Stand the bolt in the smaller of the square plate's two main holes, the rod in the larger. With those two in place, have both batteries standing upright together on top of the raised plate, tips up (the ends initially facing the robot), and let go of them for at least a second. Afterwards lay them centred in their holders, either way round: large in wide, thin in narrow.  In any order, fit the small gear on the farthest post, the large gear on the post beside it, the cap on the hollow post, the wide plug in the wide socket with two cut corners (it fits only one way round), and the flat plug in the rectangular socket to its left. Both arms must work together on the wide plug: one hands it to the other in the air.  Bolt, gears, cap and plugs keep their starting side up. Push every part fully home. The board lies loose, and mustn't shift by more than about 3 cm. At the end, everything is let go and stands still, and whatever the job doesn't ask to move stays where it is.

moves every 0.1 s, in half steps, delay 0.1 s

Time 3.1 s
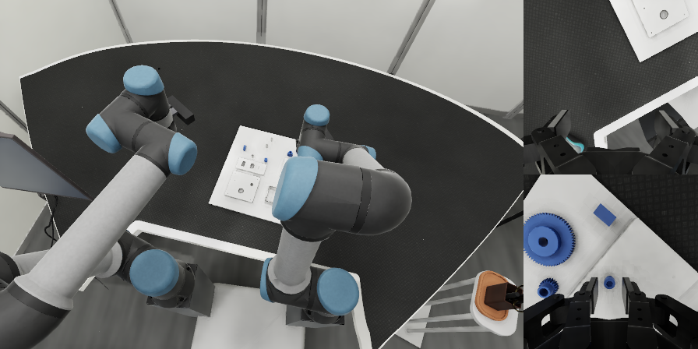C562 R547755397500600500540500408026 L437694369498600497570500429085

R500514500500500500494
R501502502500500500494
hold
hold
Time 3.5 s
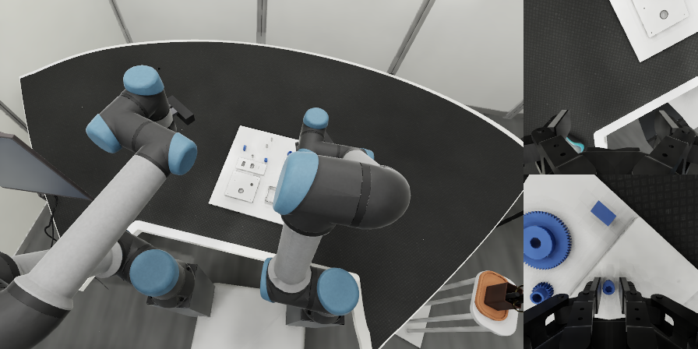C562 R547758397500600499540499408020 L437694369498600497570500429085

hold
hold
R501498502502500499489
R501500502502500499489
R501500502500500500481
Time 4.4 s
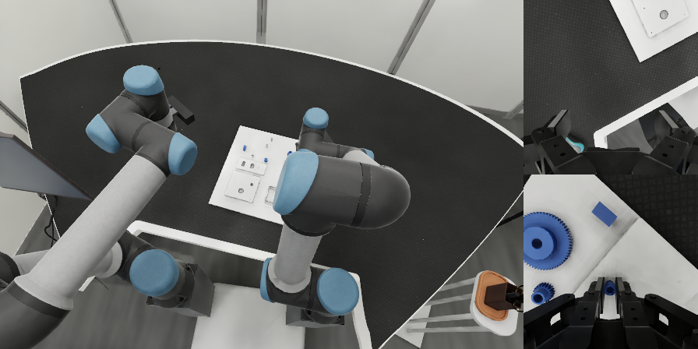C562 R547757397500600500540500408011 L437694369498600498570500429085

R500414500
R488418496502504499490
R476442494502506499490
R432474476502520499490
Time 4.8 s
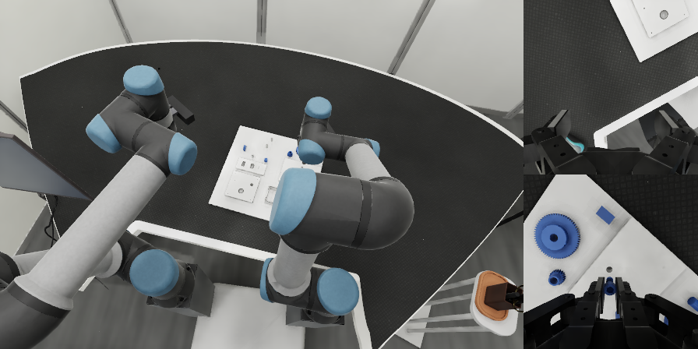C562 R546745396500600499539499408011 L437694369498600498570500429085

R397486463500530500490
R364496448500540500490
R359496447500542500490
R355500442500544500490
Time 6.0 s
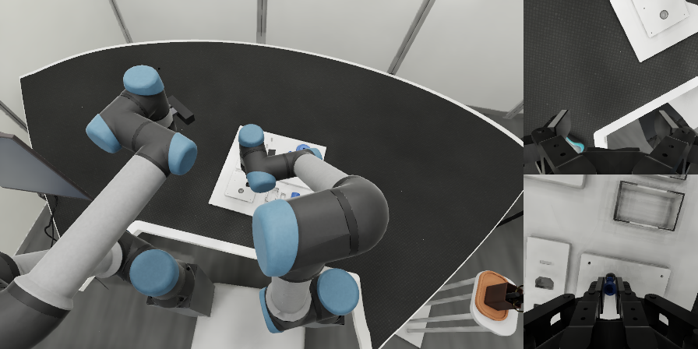C562 R496754378499600500489500401011 L437694369498600498570500429085

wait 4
R501504497
R501504497
R502504499
hold
hold
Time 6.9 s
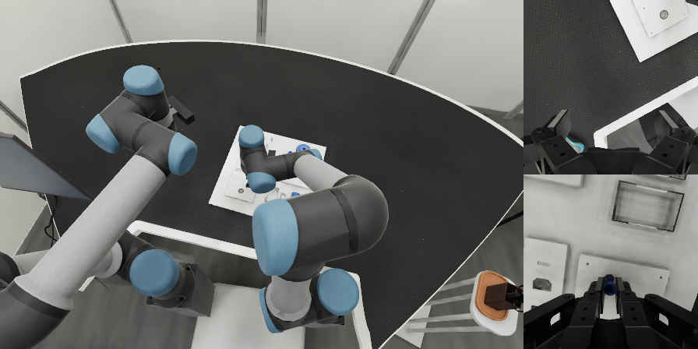C562 R497754378499600500489500401011 L437694369498600498570500429085

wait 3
R500502500
hold
R500504500
hold
R500504500
R500504500
R500504500
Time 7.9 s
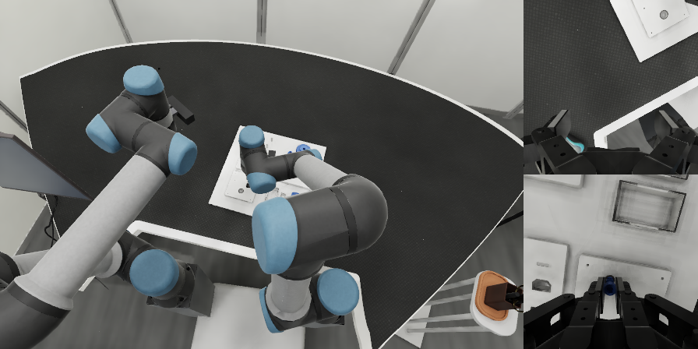C562 R497755378499600500489500401011 L437694369498600497570500429085

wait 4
R500502500
R500504500
R500508500
R500510500
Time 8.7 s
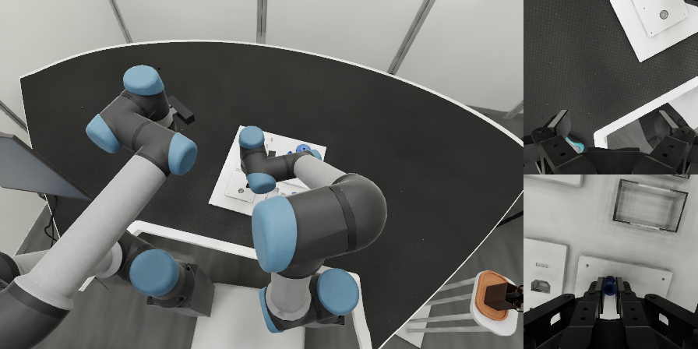C562 R497756378499600500489500401011 L437694369498600497570500429085

R500510500
R500506500
hold
hold
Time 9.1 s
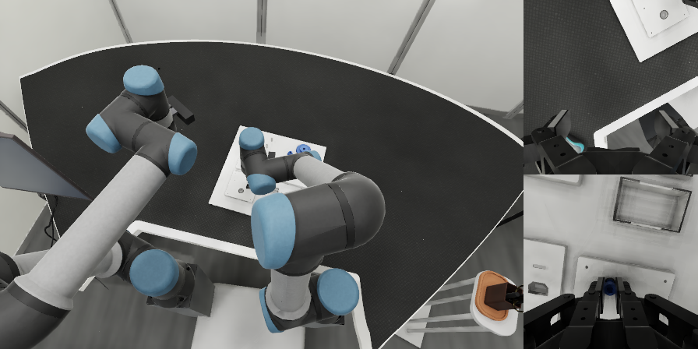C562 R497757378499600500489500401011 L437694369498600497570500429085

hold
hold
R500500500499502498514
R500500500499502498509
R500500500500500500509
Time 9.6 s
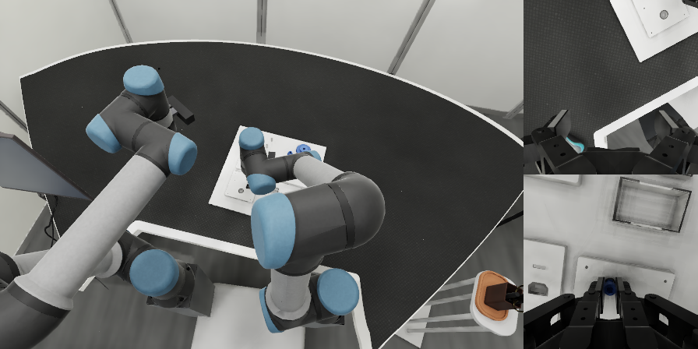C562 R497758378500600500489500401015 L437694369498600497570500429085

hold
hold
hold
hold
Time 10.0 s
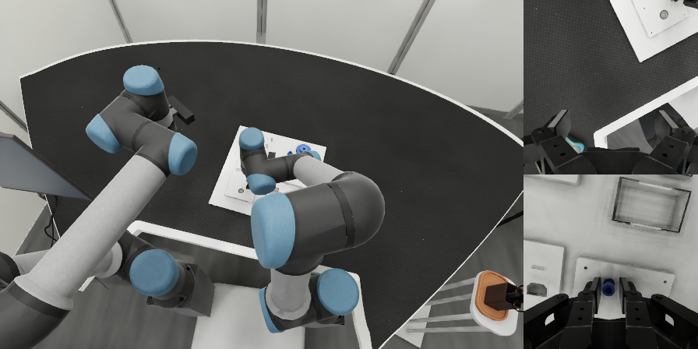C562 R497758378499600500489500401020 L437694369498600497570500429085

R500488500
R500476500
R512446504500506500500
R524424508500510500500
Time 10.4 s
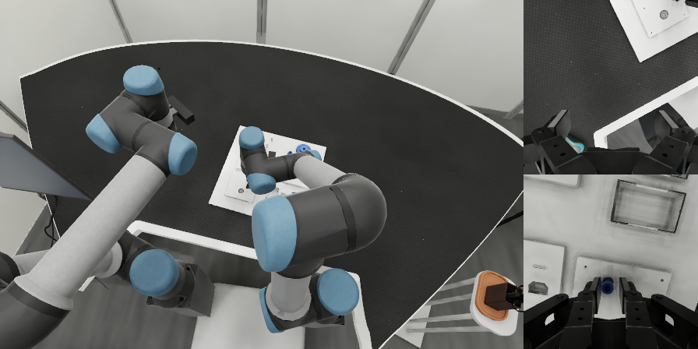C562 R497755377500600499489499401020 L437694369498600497570500429085

R570428521500530500505
R607450529502546499505
R639478536502560499509
R645490534500562500505
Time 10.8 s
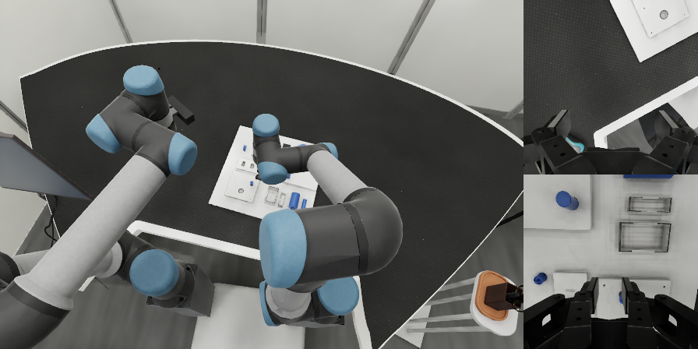C562 R510745381500600499469499405025 L437694369498600497570500429085

R624498529500550500505
R596498523500540500500
R548500510500520500500
R522500503500510500500
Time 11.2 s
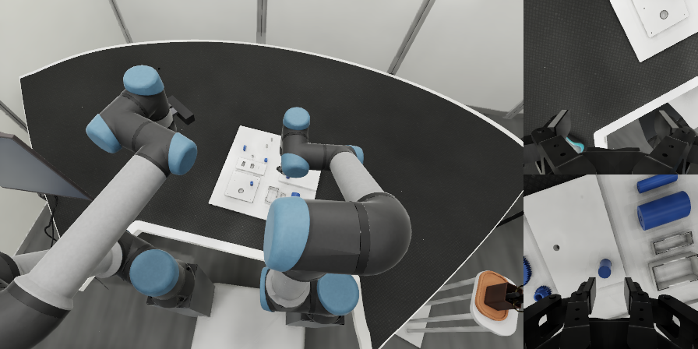C562 R531744386500600500443500418030 L437694369498600497570500429085

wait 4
R500504500
R500510500
R500528500
R499546498
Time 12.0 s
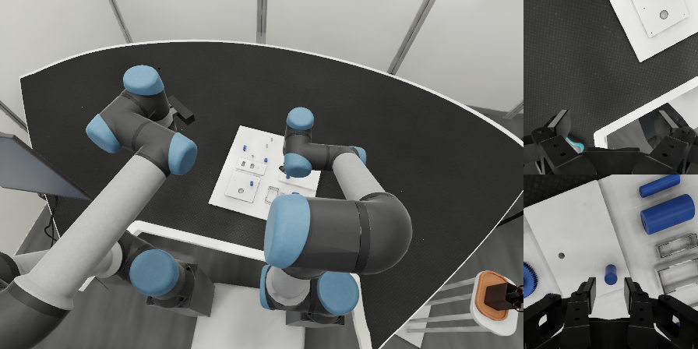C562 R532745386500600500441500419030 L437694369498600497570500429085

R499554498
R499550498
R499532498498500501494
R499518498498500501494
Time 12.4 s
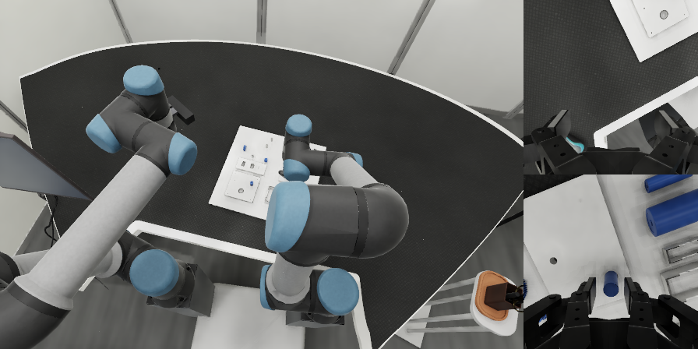C562 R532753386500600500441500419030 L437694369498600497570500429085

R499506498500500500494
R500504500
R500504500
hold
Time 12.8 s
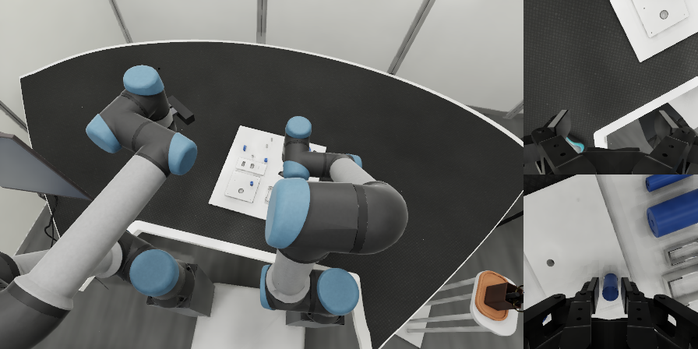C562 R532754386500600500441500420024 L437694369498600497570500429085

hold
hold
hold
R500500500500500500488
R500500500500500500488
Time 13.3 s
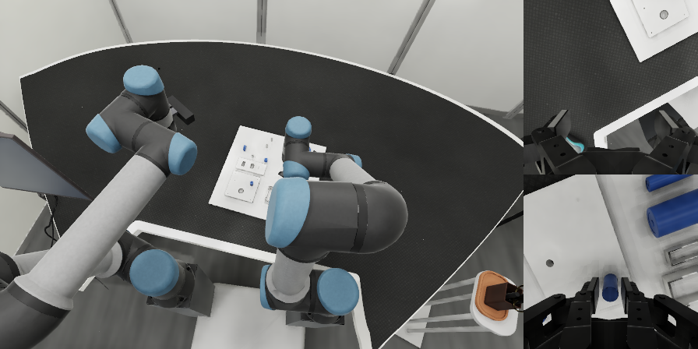C562 R532754386500600500441500420024 L437694369498600497570500429085

R500500500500500500477
R500500500500500500485
R500490500500500500485
R500480500500500500485
